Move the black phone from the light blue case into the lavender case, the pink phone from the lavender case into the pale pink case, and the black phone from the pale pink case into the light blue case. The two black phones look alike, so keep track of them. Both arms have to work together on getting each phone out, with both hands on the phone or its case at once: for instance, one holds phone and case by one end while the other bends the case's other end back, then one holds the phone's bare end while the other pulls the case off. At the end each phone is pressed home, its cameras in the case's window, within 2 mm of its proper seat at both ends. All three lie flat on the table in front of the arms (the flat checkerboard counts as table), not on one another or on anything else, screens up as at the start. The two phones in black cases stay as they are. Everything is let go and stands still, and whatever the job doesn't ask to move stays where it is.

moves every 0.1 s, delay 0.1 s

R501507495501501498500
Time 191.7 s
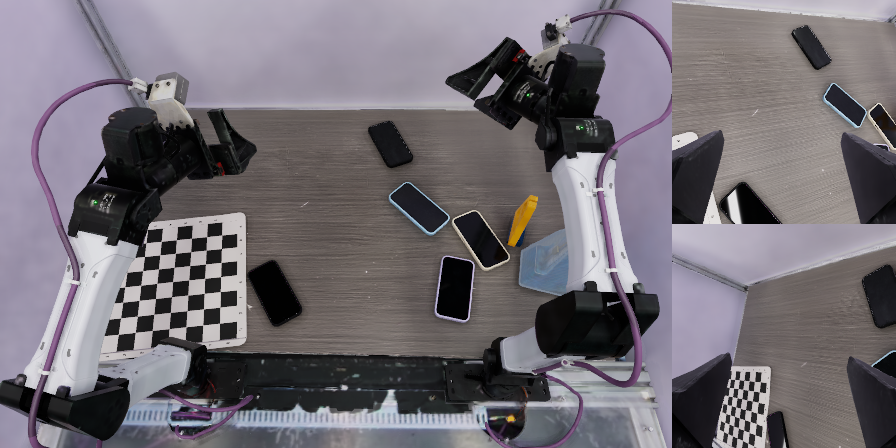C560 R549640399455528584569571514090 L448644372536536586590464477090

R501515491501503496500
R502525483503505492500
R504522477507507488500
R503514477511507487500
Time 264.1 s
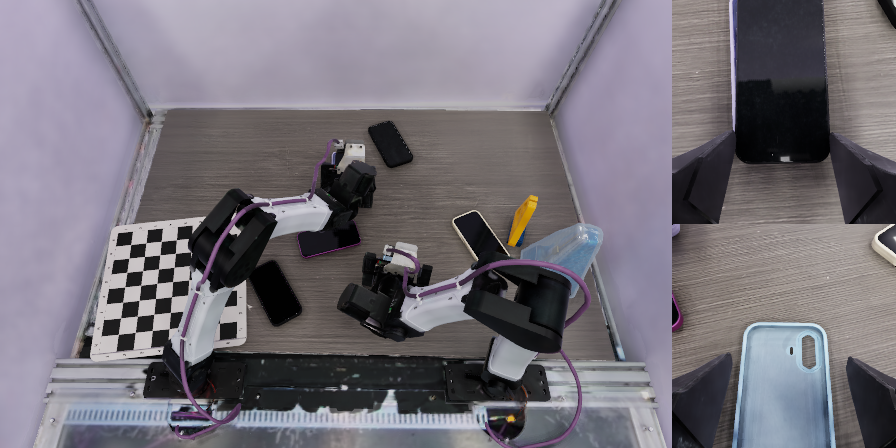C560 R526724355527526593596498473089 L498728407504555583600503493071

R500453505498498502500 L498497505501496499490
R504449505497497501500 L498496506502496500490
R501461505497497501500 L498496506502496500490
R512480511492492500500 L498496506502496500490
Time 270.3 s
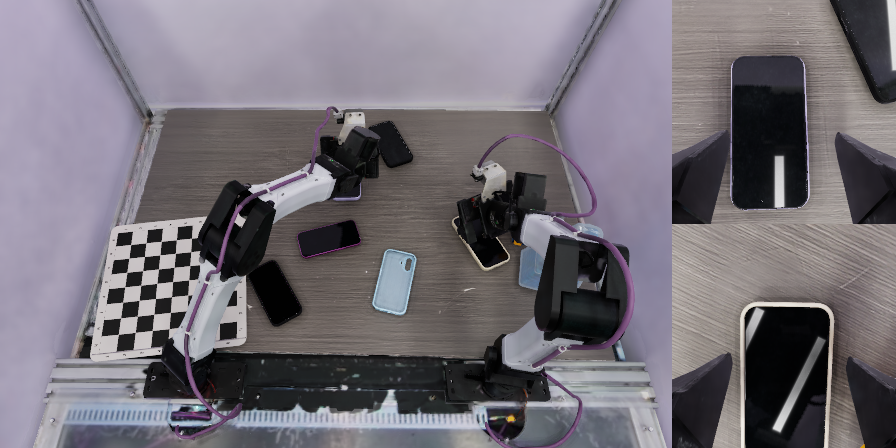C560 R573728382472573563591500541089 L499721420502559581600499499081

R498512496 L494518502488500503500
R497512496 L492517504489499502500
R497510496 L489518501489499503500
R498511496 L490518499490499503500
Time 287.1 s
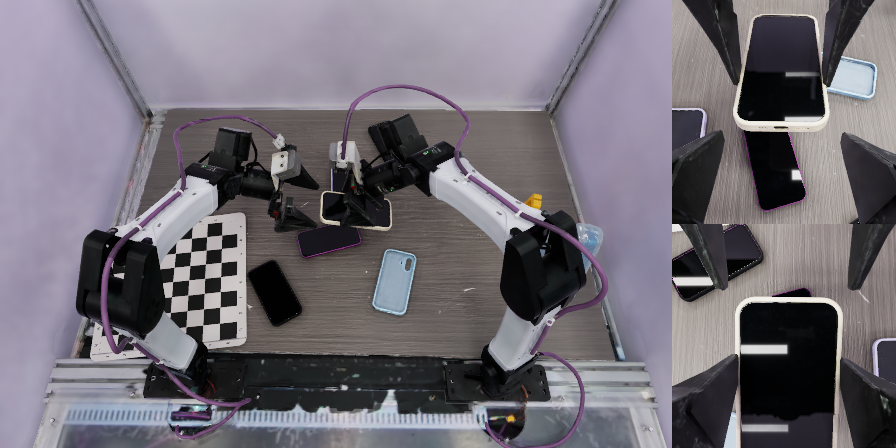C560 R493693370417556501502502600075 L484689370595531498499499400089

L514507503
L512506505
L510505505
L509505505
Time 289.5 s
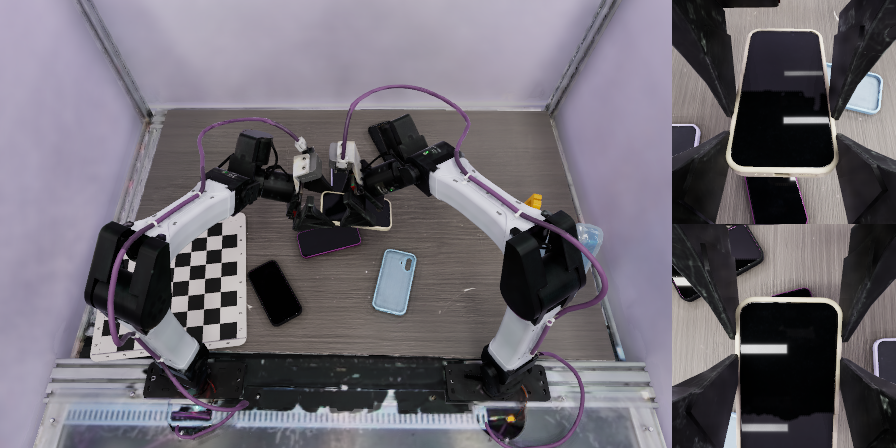C560 R493694370417556501502502600075 L492692370595532499499498400075

R501499500500500507490 L499500499499501496490
R502498500500500514490 L499501499499501492490
R502498500500500521490 L499502499500501488490
R502493498500500526490 L500499497500501485490
R502484500502501528490 L499493499501501482490
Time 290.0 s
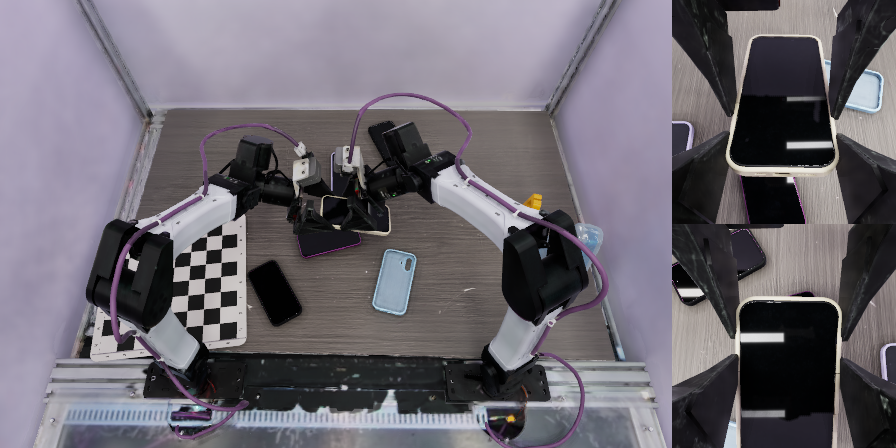C560 R493697369413549499502504600075 L492696370595530498500496400075

R502478502504501529490 L499488501502501481490
R502477503504501529490 L499488502503501481490
R502477503505501530490 L499489503503501482490
R502475503505501530490 L498489502504500483490
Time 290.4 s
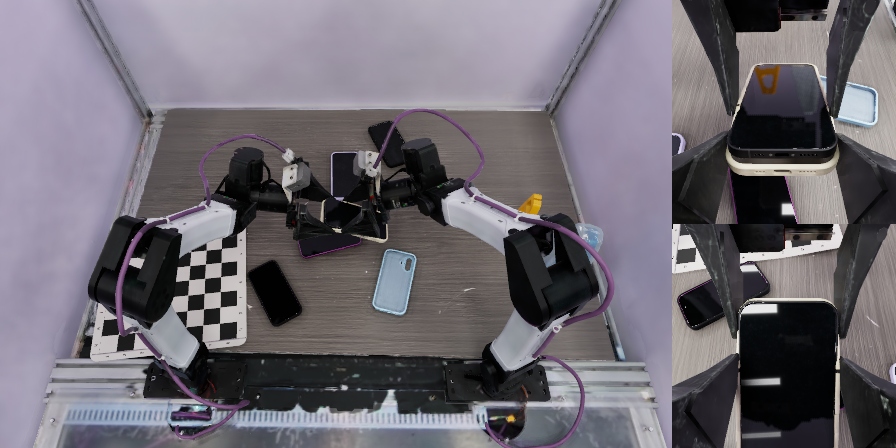C560 R494699369403525501503507600075 L491697369599514497498493400075

R502474503506500530490 L498489502504499483490
R501474503506499530490 L497491502505498484490
R502476501506500531490 L498493501505498484490
R503476498506500525490 L499492499505498488490
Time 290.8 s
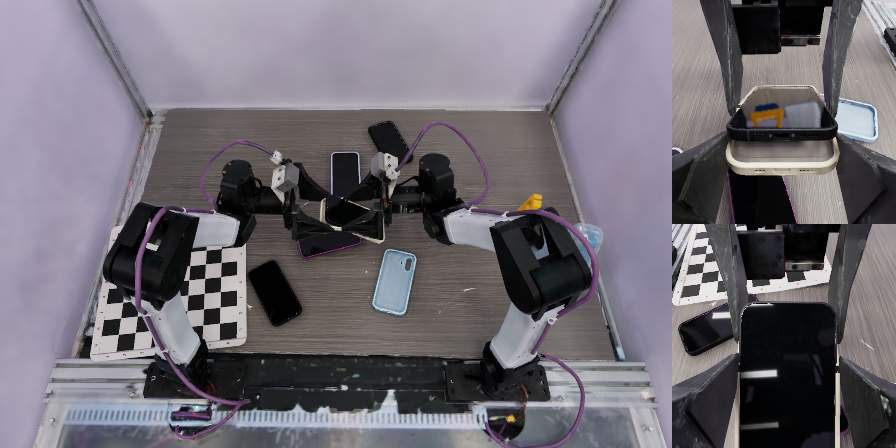C560 R494698371400505503503508600075 L491698371600500498498492400075

R504475496506501520490 L499489496505499491490
R503473494507501515490 L500487494505499494490
R503476493506501510490 L500489494505499496490
R503483494504501507490 L500495495502499498490
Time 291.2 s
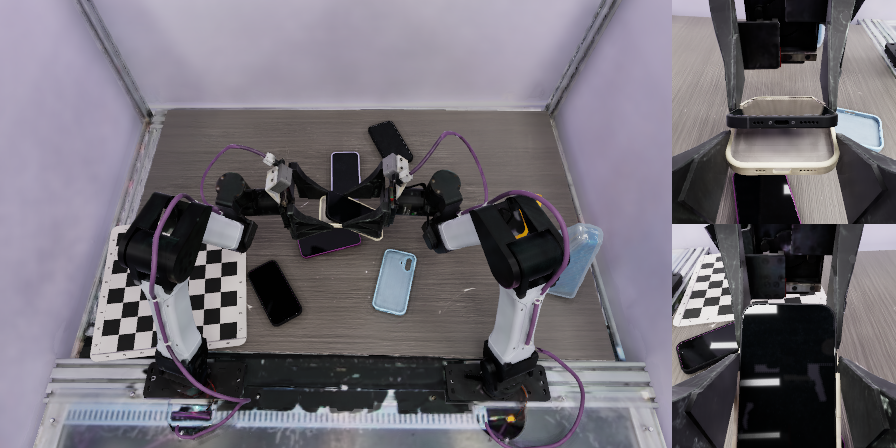C560 R495695371400492503502504600075 L490696371600493498498496400075

R502488495502501505490 L500500495
R502491495500501504490 L500503495
R502491496500501503490 L500503496
R502490497501501503490 L500502498
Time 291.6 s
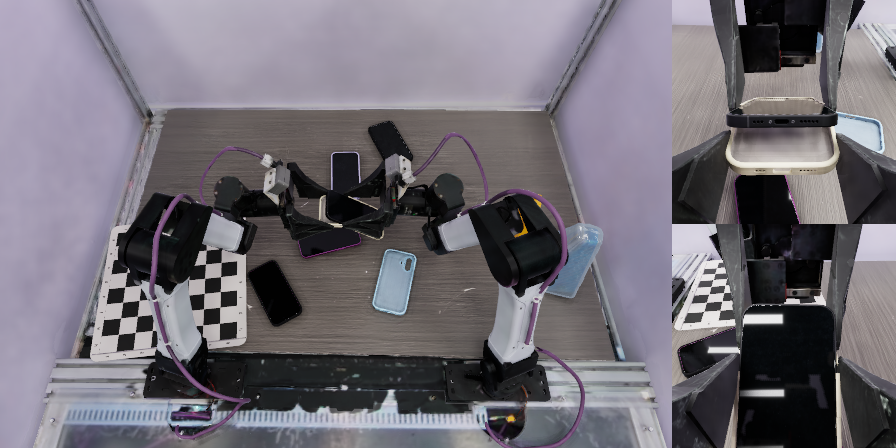C560 R495694370401490502501504600075 L490695370600491499498497400075

R501490499502502503490
R501490499502502503490
R501490500502501502490
R500490501503501502490
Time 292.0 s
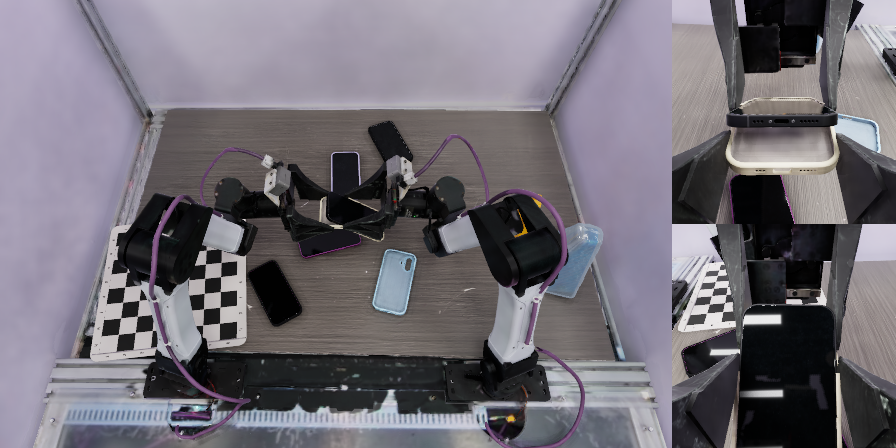C560 R495694369401489502502505600075 L491695370600492498498496400075

R500490501503501502490 L499501501
R500490501503501502490
R500491501503501502490
R500491501504501502490
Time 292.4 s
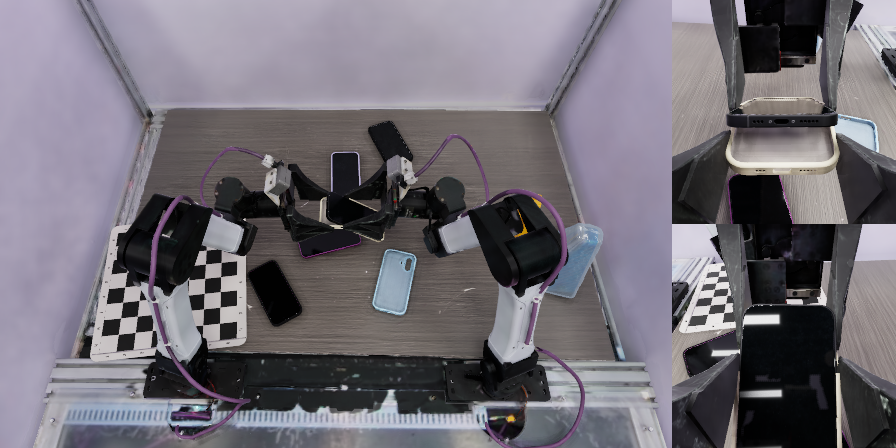C560 R495694369401489502502506600075 L491695370600492498498495400075

R500491501504501502490
R500491501504501502490
R500491501504501502490
R500492501504501502490 L500502501
R500493501503501502490 L500503501
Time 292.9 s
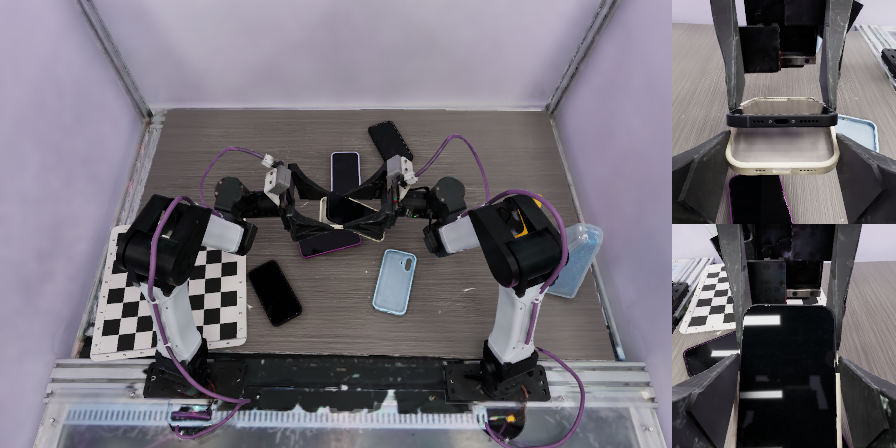C560 R495693369401489502502505600075 L491694370600492498498496400075

R500493501503501502490 L500503501
R500494501503501502490 L500503501
R500494501503501502490 L500503501
R500494501503501501490 L500504501
R500494501503501501490 L500504501
R500494501503501501490 L501504501
R500495501503501501490 L500505501
R500497502 L500506501
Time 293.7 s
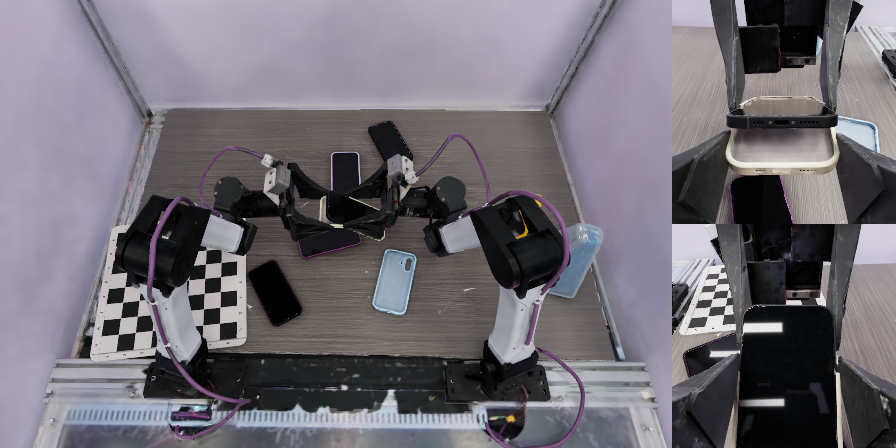C560 R495692369401488502502504600075 L491693370600491498498497400075

R500498502 L500506501
R500498502 L500507501
R500498501 L500507501
R500498501 L500507501
R500498501 L500507501
R500498501 L500507501
R500498501 L500507501
R500498501 L500507501
R500498501 L500507501
R500498501 L500507501500500501515
R500498501 L500507501499500501515
R500498501 L500507501499500501515
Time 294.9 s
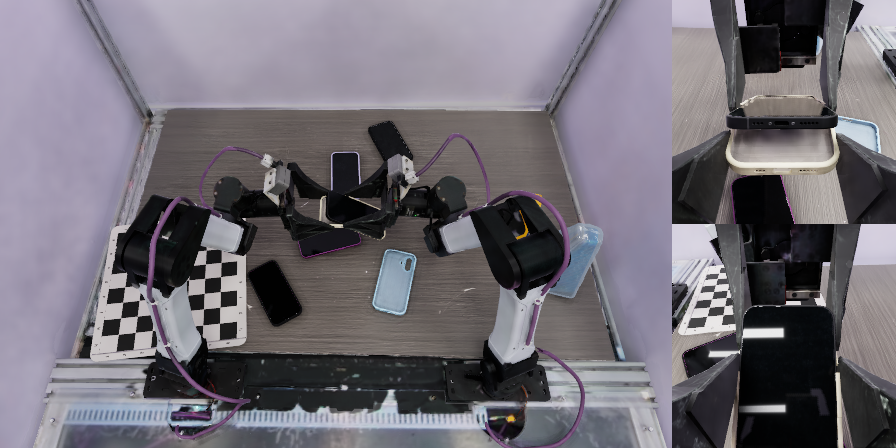C560 R495690370401486505505502600075 L491695369600492498498499400088

R500508498 L501503501
R500523498495496496490 L501498501
R499527498493495495490 L501495501
R499527497493495495490 L500494501
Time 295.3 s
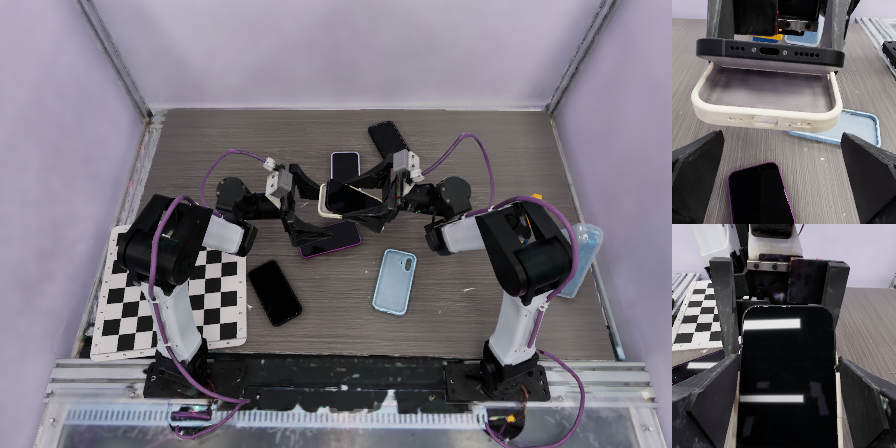C560 R495686371402483506507497600075 L491697369600493498497497400089

R500521497494495494490 L501493501500500502500
R501511497497496494490 L502492501501500505500
R502504498498498492490 L503489501501500512500
R502503500497499489490 L504482502504500517500
